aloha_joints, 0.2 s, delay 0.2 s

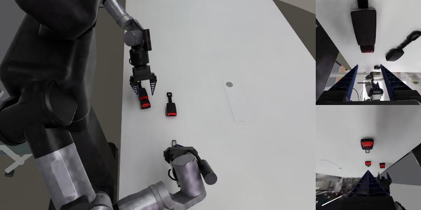R joints -32 -52 26 -89 -97 71 17, 362 -139 135, 1 64 -77, -100 2 0, 0. L joints -16 80 -47 -120 88 35 -37, 241 173 88, 9 -54 -84, 99 17 0, 68. Camera 257 -518 960, 4 58 -81, 100 -6 0
[-0.278, 1.388, -0.828, -2.094, 1.543, 0.603, -0.640, 0.66, -0.550, -0.914, 0.448, -1.546, -1.689, 1.239, 0.297, 0.00]

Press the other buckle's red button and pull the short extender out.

[-0.249, 1.408, -0.823, -2.088, 1.570, 0.580, -0.604, 0.66, -0.550, -0.914, 0.448, -1.546, -1.689, 1.239, 0.297, 0.00]
